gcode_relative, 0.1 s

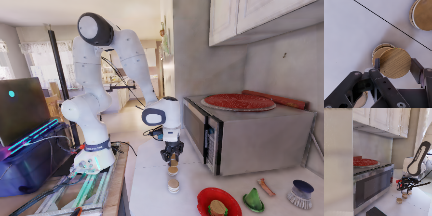R 394 -65 57, 2 1 -100, 84 55 2, 50. Camera 320 -645 523, 5 96 -28, 100 -6 -5

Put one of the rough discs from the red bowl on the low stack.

G91 G1 X-0.1 Y-0.1 Z-1.8 A0.0 B0.0 C0.0 S34.7
